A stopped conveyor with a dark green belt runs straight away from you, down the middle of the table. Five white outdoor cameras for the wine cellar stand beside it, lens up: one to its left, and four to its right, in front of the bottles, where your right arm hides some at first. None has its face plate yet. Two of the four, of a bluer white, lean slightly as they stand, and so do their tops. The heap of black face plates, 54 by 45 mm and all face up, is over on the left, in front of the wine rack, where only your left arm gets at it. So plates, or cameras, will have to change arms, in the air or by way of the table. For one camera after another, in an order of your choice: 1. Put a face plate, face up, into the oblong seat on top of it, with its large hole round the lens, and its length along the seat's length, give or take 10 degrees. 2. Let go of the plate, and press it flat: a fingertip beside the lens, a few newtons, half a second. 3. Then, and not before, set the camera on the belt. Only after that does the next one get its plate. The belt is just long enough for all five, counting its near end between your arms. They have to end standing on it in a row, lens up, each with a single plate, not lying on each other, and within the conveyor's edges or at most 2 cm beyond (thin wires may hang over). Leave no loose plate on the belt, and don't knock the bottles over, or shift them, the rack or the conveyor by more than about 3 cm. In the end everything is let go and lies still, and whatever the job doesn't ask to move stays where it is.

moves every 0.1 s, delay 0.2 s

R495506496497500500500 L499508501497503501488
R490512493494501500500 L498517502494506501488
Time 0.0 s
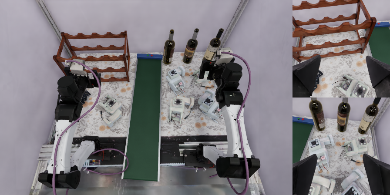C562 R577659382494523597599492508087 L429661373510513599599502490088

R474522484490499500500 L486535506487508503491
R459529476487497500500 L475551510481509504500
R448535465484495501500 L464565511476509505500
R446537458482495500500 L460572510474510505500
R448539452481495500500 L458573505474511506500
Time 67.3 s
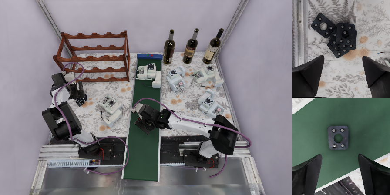C562 R497729327457586529556500583070 L386729376491583555599500516075

R494490499502499503500
R496491500502499503500
R498494501
R499497502
hold
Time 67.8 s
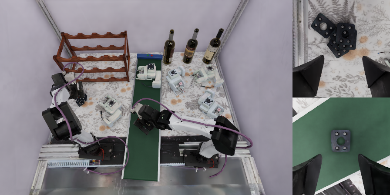C562 R495727327453583530554500584070 L386729376491583555599500516075

hold
hold
R497505506500501501495 L495501511501502505494
R494509511501502502500 L491502522501505509494
R490520514 L493514536499509513487
R489533515 L496526549498513515490
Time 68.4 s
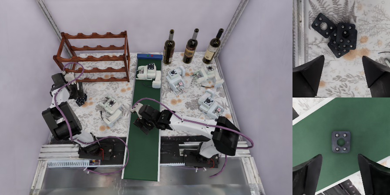C562 R494726328452582531554500584065 L386729377490583554599502516070

R494540511 L498534541498511511493
R499540506498501496500 L498535526499507507500
R503531500498500496500 L494523514501503504500
R503523499498500497500 L494517508501501502500
R505518498498500497500 L496514505
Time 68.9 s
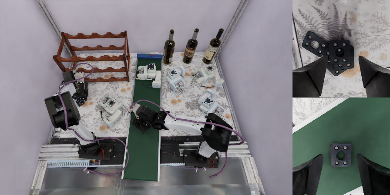C562 R490735330452582532554500584065 L388740386489586550599511504060

R507516498498500497500 L497512504
R508516498498501496500 L497510503
R508516498497501496500 L497509502
R508516498497501496500 L497509502
R509516498497501496500 L498509502
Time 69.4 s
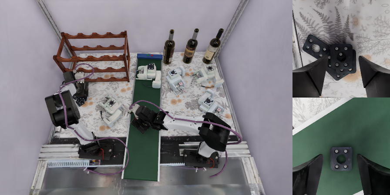C562 R489735331451581532554500584065 L388741386489585551599511504060

R508514497497500496500 L498508502
R505509498 L498506501
R502503499 L498502501
hold
hold
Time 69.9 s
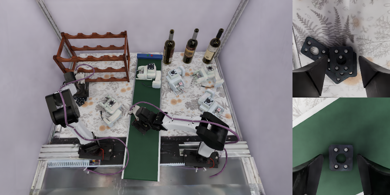C562 R491739330453583530554500584065 L388744387489586550599511503060

hold
hold
hold
hold
hold
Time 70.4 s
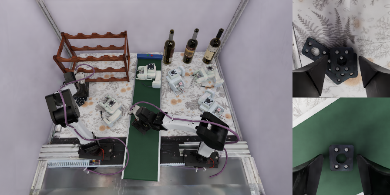C562 R491739330453583530554500584065 L387744387489585551599512503060

hold
R501502500 L500501499500500500494
R501503500 L500503499499500500494
R501503500500501499494 L500503499499500500487
R501503500500501499494 L500502499499500500487
R501503500500501499487 L500502499500500500487
R501503500500501499487 L500502499500500500487
R501503500500501499487 L500502499500500500487
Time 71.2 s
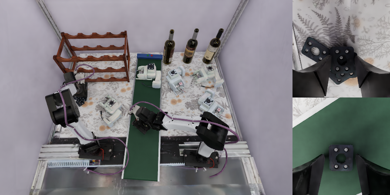C562 R491739330453583530553500585057 L387744387489586550599511503043

R501503500500500499487 L500502499499500500494
R501503499500500499487 L500501499499500500494
R501503499500500500487 L500501499499500500494
R501503499500500500487 L500501499499500500504
R501503499500500500494
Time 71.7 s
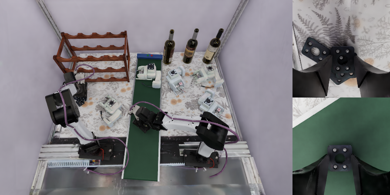C562 R491739330453583530553500585043 L387744387489585551599512503043

R501503499500500500494
R501488500500501500494 L501487499
R502474501500502500504 L501472498
R512463512501509500500 L516456495
R522452523503516501500 L529441494501501499500
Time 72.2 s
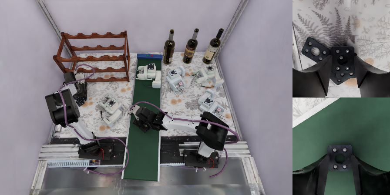C562 R491739330454584529553500584043 L387744386489586549599511503043

R542452540506527502500 L550433489504503499500
R559458550508536502500 L568434485505505497500
R572464551508541500500 L577441479505505496500
R579471546507544498500 L578449474503505495500
R585475536506544497500 L578459471503505495500
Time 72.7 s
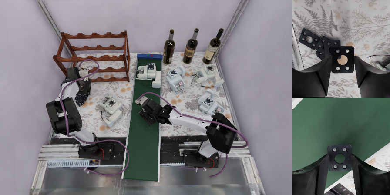C562 R506729343466583544576496565043 L404726383493585552599511495043

R587474529506545496500 L578466470503505495500
R589469523507546497500 L579474469504505495500
R589464519508547497500 L579480467504506494500
R591464509508548496500 L578488464504506493500
R592464502507549495500 L576491462504506493500
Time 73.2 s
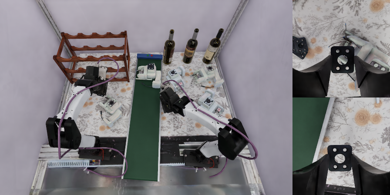C562 R538722357499582557598489516043 L436713374505582556597509478043

R590462493507549494500 L575494460505506492500
R588460488507549494500 L574496458505506491500
R577463485507544494500 L573505458505505491500
R567466485507538495500 L574511462505505490500
R549476492505526495500 L575518465506505489500
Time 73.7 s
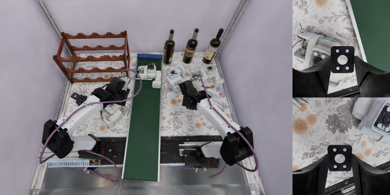C562 R568716357534580550592483464043 L465714359518581555592505461043

R536485499503517496500 L576524469505505489500
R523490503502510497500 L568528471505504490500
R516493505502506497500 L562527473504503490500
R510491505503504498500 L542524484504501491500
R507487505504502498500 L526521492504499492500
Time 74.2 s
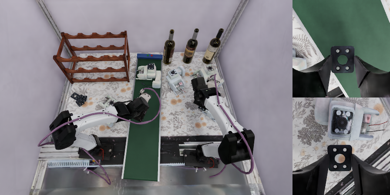C562 R585715354549579536578479441043 L492729341530581551583504445043

R505486506505502498500 L512515500503497494500
R504486506505501498500 L506508502503497495500
R504486506505501498500 L507500502503497495500
R504486506505501498500 L507496502503497495500
R504487506505501498500 L507494502502497495500
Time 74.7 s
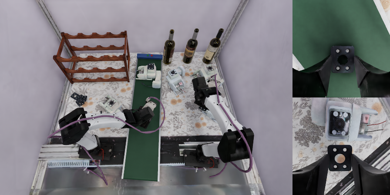C562 R585715354550579535577479440043 L496738338532580551582503443043

R504488505504501498500 L507494502502497495500
R503492502503501498500 L506494501502498496500
R502495500 L506495500502498496500
R501497499 L505495501501498496500
L504496500501499497500
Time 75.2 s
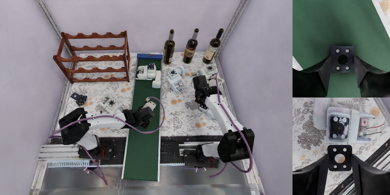C562 R586712356552577538576479438043 L497737339532579552583503445043

L502497499
L501498499
R499502500 L500498499
L500497500
L500497501
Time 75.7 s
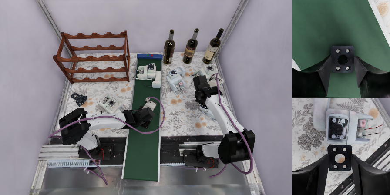C562 R587711356552576538576480438043 L497737338533578553584501446043

L500497500
L500497500
L500498500
hold
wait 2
R504502507500501501500 L500504500
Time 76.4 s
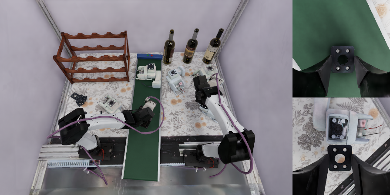C562 R587711356552576539576480438043 L498736339534577553584501446043

R509503515500502501500 L500507500
R518505527500505502500 L500507500500500501518
R525505536500506502500 L500506500500500501518
R522510530500505503500 L500505501500500501515
R515514520500502503500 L500505501
R506513509 L500505500
R501509505 L500505500
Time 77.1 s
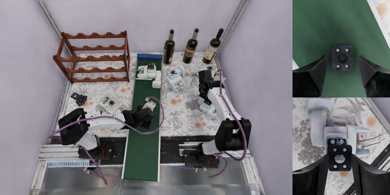C562 R595714364555577532570479431043 L498737339534577553584500446060

R499509501 L500505500
R498510499 L499505500
R498510497498499502500 L499504500
R498509497 L499502500
R498509497498499502500
